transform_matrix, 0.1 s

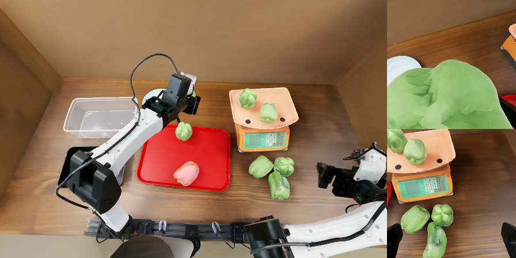R 169 -420 311, 76 -7 -64, -9 -100 -1, 95. L 464 29 241, 72 -21 -66, -32 -95 -5, 73. Camera -4 -12 845, 48 2 -88, 3 -100 0
right matrix: 0.641 -0.095 0.762 0.169 -0.068 -0.995 -0.067 -0.420 0.765 -0.008 -0.644 0.311; gripper: 0.095
left matrix: 0.612 -0.319 0.724 0.464 -0.249 -0.946 -0.207 0.029 0.751 -0.054 -0.658 0.241; gripper: 0.073

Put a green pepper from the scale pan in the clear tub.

right matrix: 0.640 -0.094 0.763 0.170 -0.067 -0.996 -0.066 -0.420 0.765 -0.008 -0.643 0.312; gripper: 0.096
left matrix: 0.612 -0.269 0.744 0.455 -0.234 -0.960 -0.154 0.113 0.755 -0.080 -0.650 0.260; gripper: 0.067
